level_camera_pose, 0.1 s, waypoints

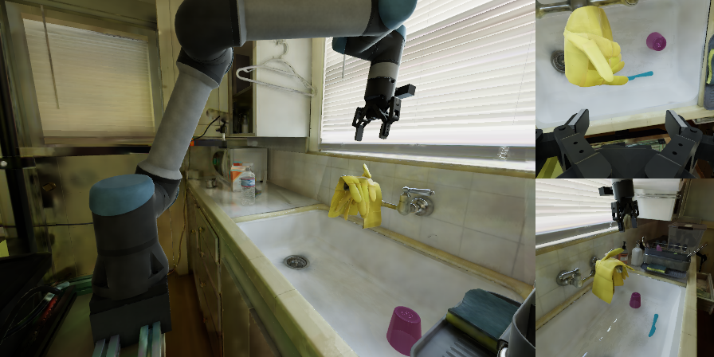R 289 -3 626, -18 97 -14, 32 -8 -95, 85. Camera 338, 0 18 98, 100 -1 0
R572499406482597486532492405085

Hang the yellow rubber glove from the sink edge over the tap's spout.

R572499406482597485532491406085
